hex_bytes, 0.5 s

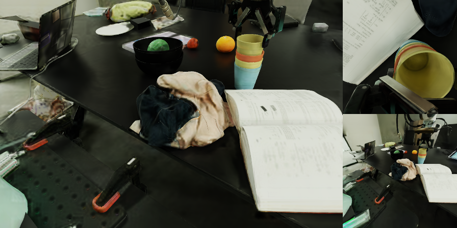R 215 230 649, 0 100 0, -70 0 71, 78. Camera 375, -1 59 81, 100 3 0

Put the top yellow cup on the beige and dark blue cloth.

7BBBD75878037F869A8E9
